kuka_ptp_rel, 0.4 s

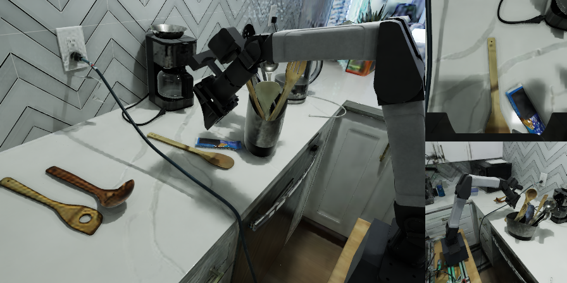R joints 0 117 103 -39 -2 -4, 503 6 119, 60 4 -80, 8 -100 2, 39. Camera 129 547 474, 48 -70 -53, -80 -60 7

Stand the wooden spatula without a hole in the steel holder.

PTP_REL {A1 -0.03, A2 9.51, A3 10.51, A4 -3.72, A5 -0.46, A6 -1.08}
GRIP(39.3)
